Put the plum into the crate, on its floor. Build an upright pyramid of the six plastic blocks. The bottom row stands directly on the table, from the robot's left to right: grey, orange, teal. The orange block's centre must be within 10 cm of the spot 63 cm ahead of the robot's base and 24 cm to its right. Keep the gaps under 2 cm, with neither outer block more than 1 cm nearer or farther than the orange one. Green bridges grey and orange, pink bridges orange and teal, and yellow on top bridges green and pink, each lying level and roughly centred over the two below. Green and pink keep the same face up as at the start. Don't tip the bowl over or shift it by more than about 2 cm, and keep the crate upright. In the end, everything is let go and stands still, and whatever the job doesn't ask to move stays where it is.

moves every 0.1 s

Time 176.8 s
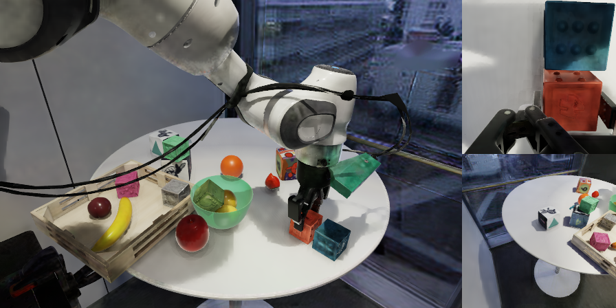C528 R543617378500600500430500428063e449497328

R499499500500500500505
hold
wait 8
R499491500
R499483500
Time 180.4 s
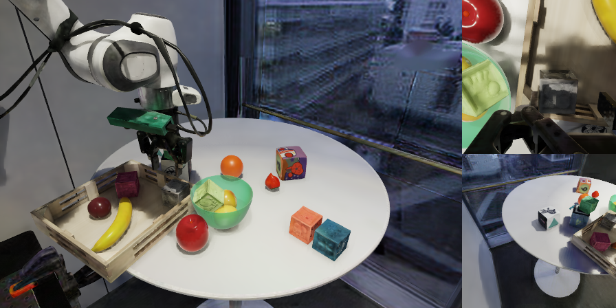C528 R459597401498600499408499539065e402462326

R503500503
R501500502
hold
hold
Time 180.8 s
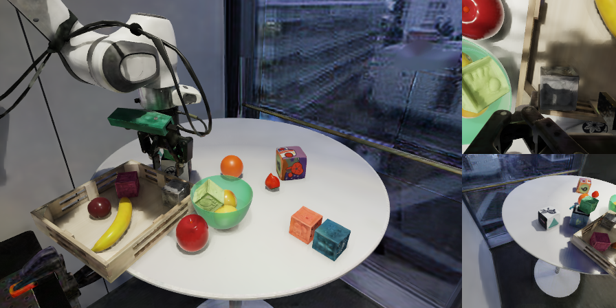C528 R459597402499600500408499539065e402462326

hold
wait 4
R501513500
R502526502500501499500
R502539502
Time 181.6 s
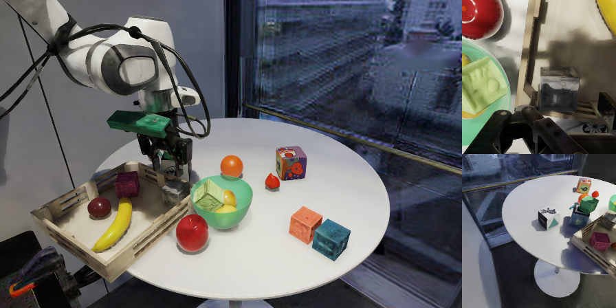C528 R459599402500600501408500539065e403462327

R502549503
R502548504
R504544504
R505535503
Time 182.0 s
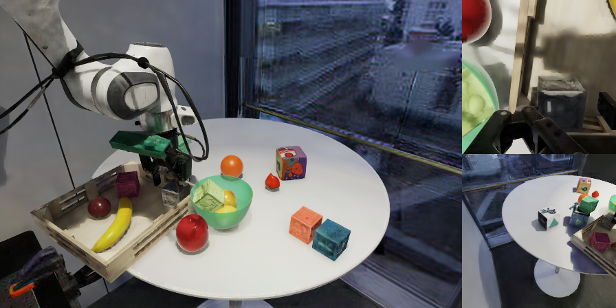C528 R458611402500600501408500539065e409465331

R506528504
R506519504
R506513505
R506508505
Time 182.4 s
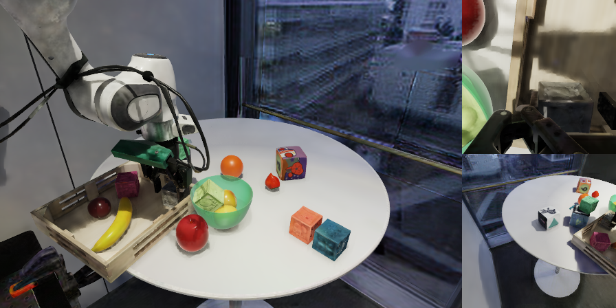C528 R458615402500600501408500539065e412467333

R506507505
R506507504
R507507504
R506506503
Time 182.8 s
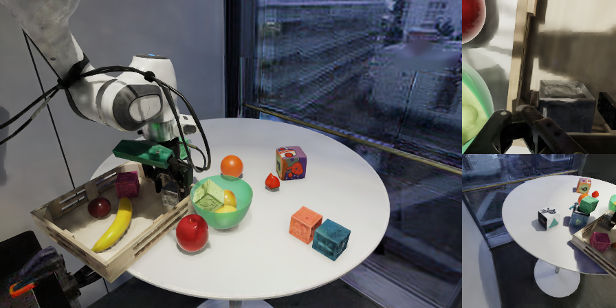C528 R459616402500600501408500539065e412468334

R504505503
R502503502
hold
hold
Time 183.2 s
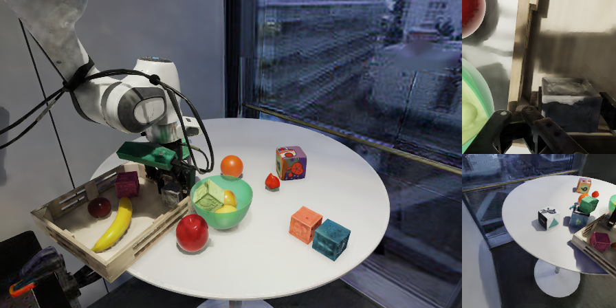C528 R460617403500600500408500539065e414469335

R499498499
R499498498
R499498498
R499498498
R499498498
R499498498
R499498498
R499498498
R499498498
R499498498
R499498498
R499499498
R499499498
R499499498
R499500498
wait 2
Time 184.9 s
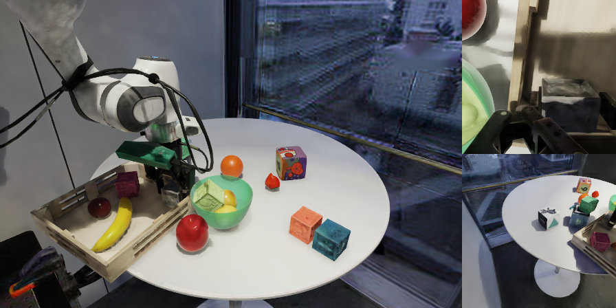C528 R459617403500600500408500539065e413469335

R500500500500500500460
R500500500500500500460
R501500501500500500460
R500500500500500500460
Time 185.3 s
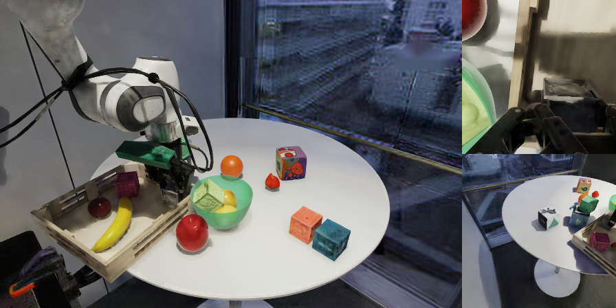C528 R459617403500600500408500539045e413469335

R500501500500500500460
R500501500500500500460
R500501501500500500460
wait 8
R500496501
R500491501
R500484501
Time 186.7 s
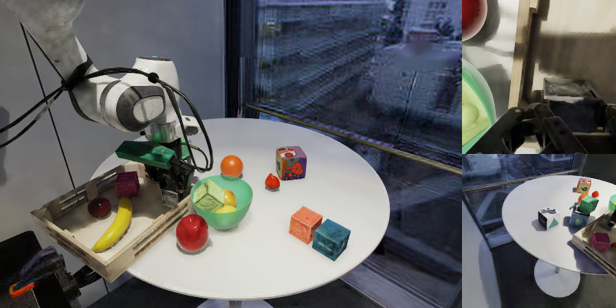C528 R459616402500600500408500539045e413468334

R500476501
R500466501
R499459502
R498448501
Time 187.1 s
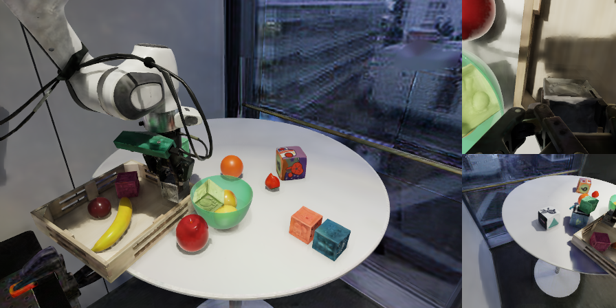C528 R460609403501600499408501540045e409466331

R498441501
R507429498502492501490
R515421496502485502490
R537432490502474502490
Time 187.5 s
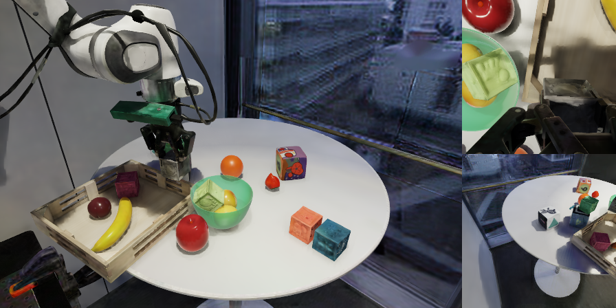C528 R463591402502600499406502534045e401461325

R556447486502465502490
R569471484502460502490
R576490485501457503490
R578502488501456504490
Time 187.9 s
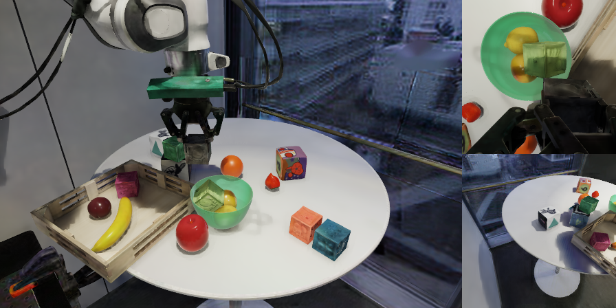C528 R482579396503600499400503497045e402461322

R579509492501454504490
R582510493501454504490
R585510493501453503490
R585510493501456502490
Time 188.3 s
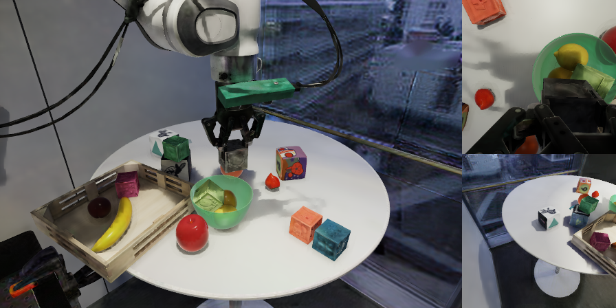C528 R504580391501600499411501455045e415466325

R585511493501459502490
R573514495501469502490
R562517498501478502490
R546519501501486502490
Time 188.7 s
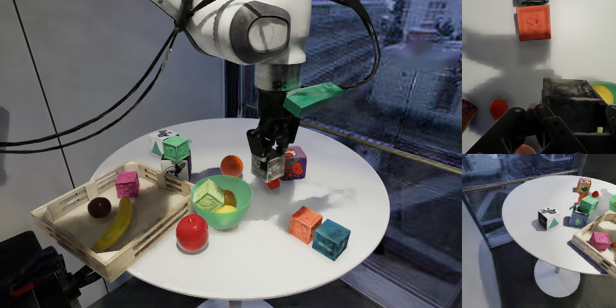C528 R523584387501600499426500433045e428474327

R535519504501491502490
R528521504502494502490
R525523503502495501490
R521534502502496501490
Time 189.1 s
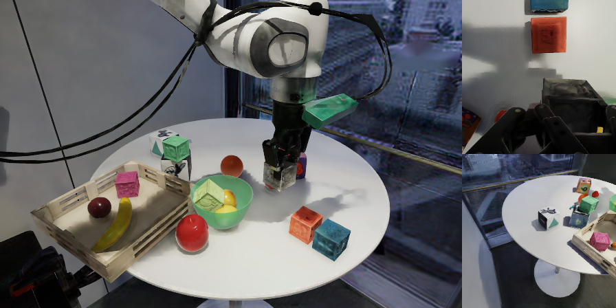C528 R529590387500600498428498430045e435480329

R518544501502496501490
R515552503502496500490
R513557504503496499490
R512549505503497499490
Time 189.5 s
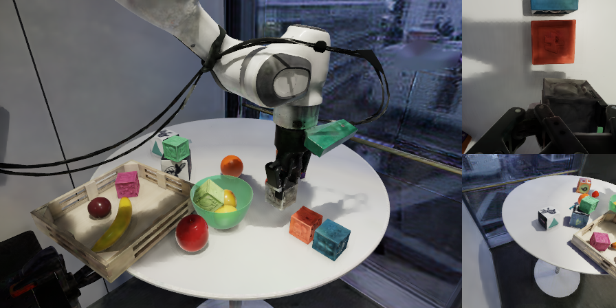C528 R531603386498600497429497430045e440486331

R511541505503497499490
R511528504503497499490
R511519505503497499490
R511513504503498498490
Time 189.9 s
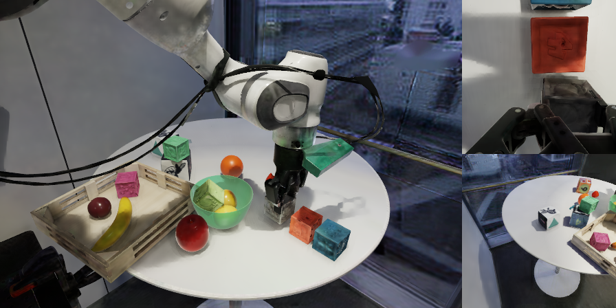C528 R531612386498600498429497430045e443490332

R511510504503498498490
R510509504502498498490
R509508503502497499490
R509508504502498499490
